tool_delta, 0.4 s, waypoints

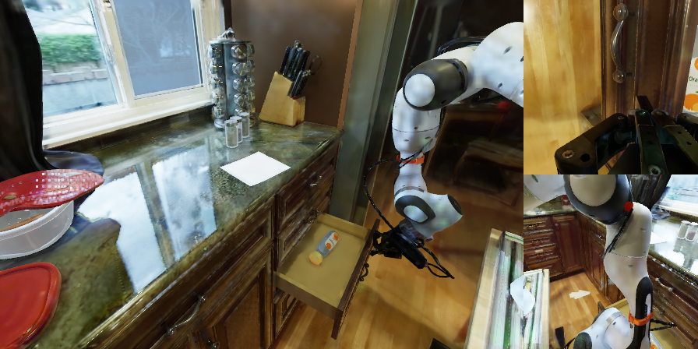R 439 734 693, -43 87 26, -72 -50 49, 0. Camera 338, 0 48 87, 100 0 0

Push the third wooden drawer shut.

R488524525499497500499
